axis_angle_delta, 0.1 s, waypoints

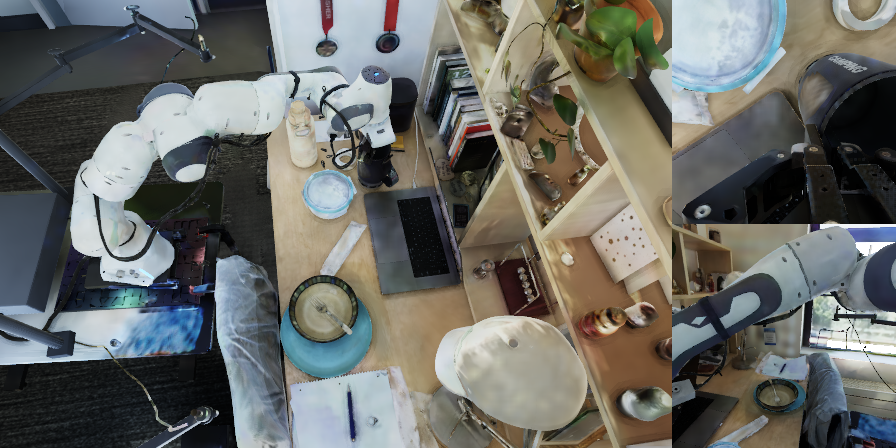R 697 211 179, 1 0 -100, 50 87 0, 7. Camera 543 -564 1273, 3 46 -89, 100 -7 0

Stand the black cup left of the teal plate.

position: -2.0 -2.2 8.6; rotation: 0.10 0.97 0.20 0.5; gripper: 0.0
